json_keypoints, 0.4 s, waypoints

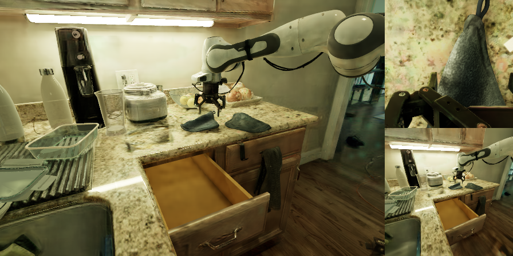R 800 140 30, 5 2 -100, -80 -60 -6, 88. Camera 104 699 314, 78 -51 -36, -56 -83 -3
{"arm": {"points": [794.1, 136.9, 149.3, 843.3, 172.0, 32.5, 757.4, 107.5, 26.5]}}

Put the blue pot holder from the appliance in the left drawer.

{"arm": {"points": [800.8, 136.3, 117.1, 852.4, 169.8, 0.9, 766.7, 105.8, -6.1]}}
